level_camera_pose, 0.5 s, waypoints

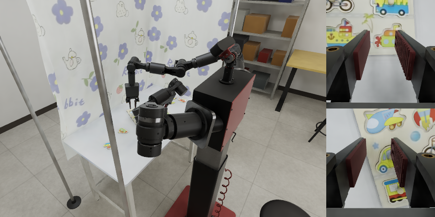R -235 845 1261, -8 98 20, 97 3 23, 31. L -1 843 1238, -18 86 48, 89 -7 46, 31. Camera 931, 0 56 83, 100 0 0
R441711565492598520597503523031 L500711560482586548589493546031

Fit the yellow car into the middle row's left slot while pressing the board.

done
